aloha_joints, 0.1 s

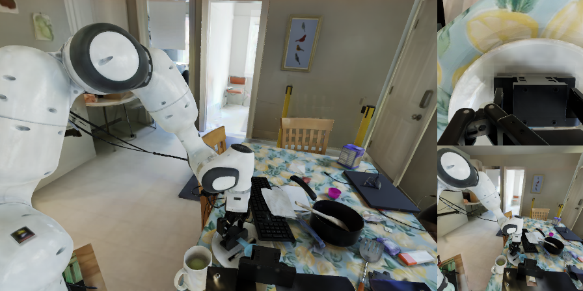R joints 25 25 -25 -130 22 151 73, 530 -27 46, 0 0 -100, 100 0 0, 72. Camera 91 -407 655, 61 67 -41, 76 -65 6
[0.428, 0.435, -0.443, -2.274, 0.376, 2.643, 1.274, 0.85]

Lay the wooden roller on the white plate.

[0.436, 0.425, -0.450, -2.279, 0.368, 2.640, 1.286, 0.86]
